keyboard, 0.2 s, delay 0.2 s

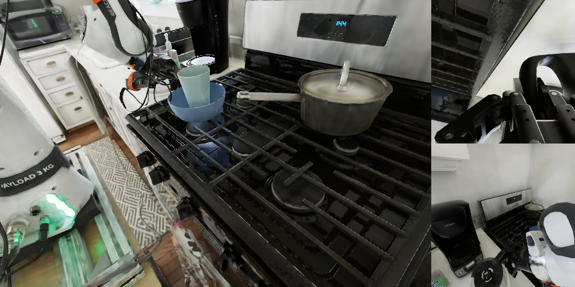R -179 303 812, 53 68 50, -80 20 57, 21. Camera 371, -7 62 78, 99 12 0

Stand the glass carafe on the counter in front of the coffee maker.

> x21
